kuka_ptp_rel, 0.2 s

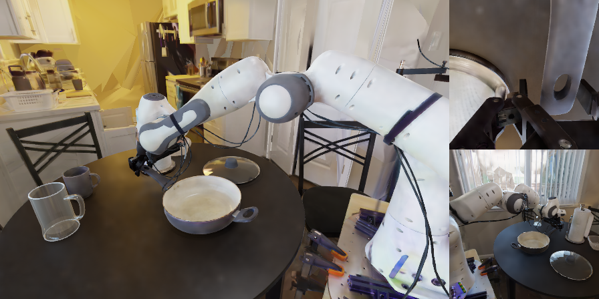R joints 6 66 2 -56 -7 144 12, 867 103 74, 38 0 -93, -1 100 0, 57. Camera 129 577 527, 52 -75 -41, -82 -57 -1

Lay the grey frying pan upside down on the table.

PTP_REL {A1 -0.02, A2 -0.16, A3 0.01, A4 -0.27, A5 -0.02, A6 0.13, A7 0.02}
GRIP(58.0)
